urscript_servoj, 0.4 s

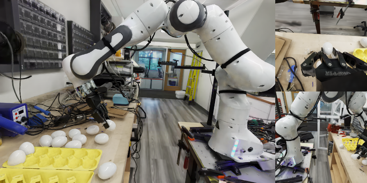R joints 1 39 -3 -92 -1 101 -6, 549 -31 74, -50 -4 -86, -6 100 -1, 44. Camera 391 575 366, 4 -98 -20, -100 -5 6
servoj([0.0185, 0.6724, -0.0611, -1.5985, -0.0127, 1.7643, -0.0999])
rq_move(128)

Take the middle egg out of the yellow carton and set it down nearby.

servoj([0.0067, 0.6865, -0.0652, -1.6404, -0.0313, 1.8295, -0.1379])
rq_move(245)
